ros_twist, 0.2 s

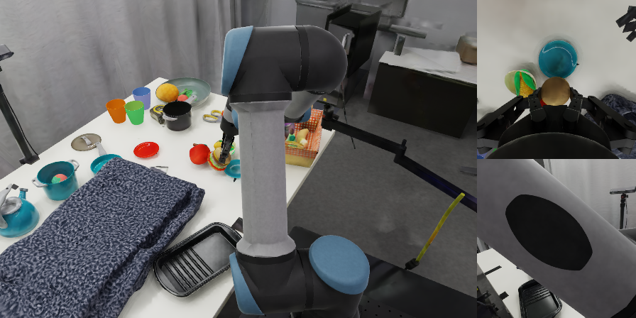R 506 -384 74, 23 11 -97, -44 90 0, 58. Camera -49 472 892, 38 -67 -64, -87 -50 0

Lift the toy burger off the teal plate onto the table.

twist: {linear: {x: -0.013, y: 0.003, z: 0.041}, angular: {x: -0.08, y: 0.11, z: 0.02}}
gripper: {position: 0.018}
